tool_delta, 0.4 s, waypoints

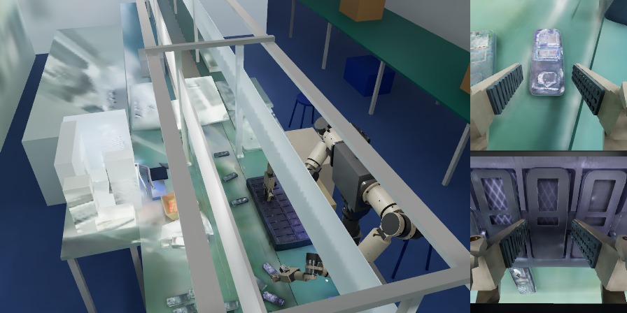R 206 1719 1837, -5 100 -5, 28 -3 -96, 51. L 221 1755 1278, -42 70 58, 81 0 59, 57. Camera 1777, 0 60 80, 100 0 0

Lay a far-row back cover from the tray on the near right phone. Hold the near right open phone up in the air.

R501499511500500500501 L488500511500500500499
